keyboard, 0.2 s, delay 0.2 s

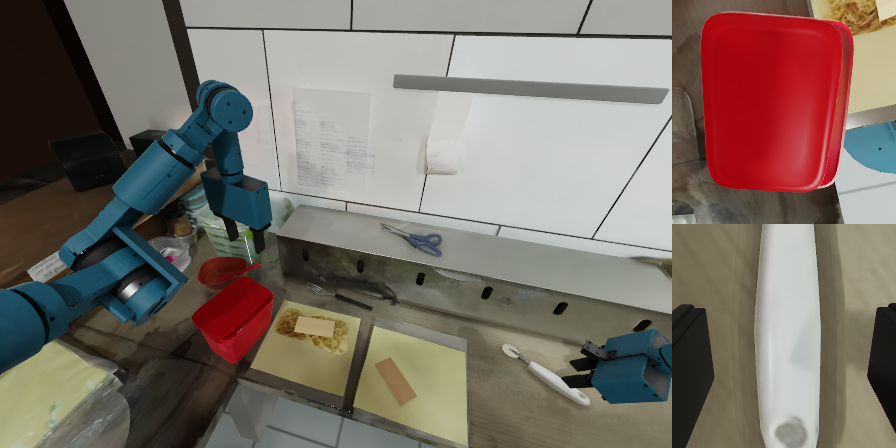R 517 619 320, -29 90 33, 75 0 66, 46. L -197 408 505, -1 100 1, 86 1 -51, 72. Base. Camera 689, 0 58 81, 100 -1 0

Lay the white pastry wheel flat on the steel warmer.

R> a4 f6 w6 L> x1
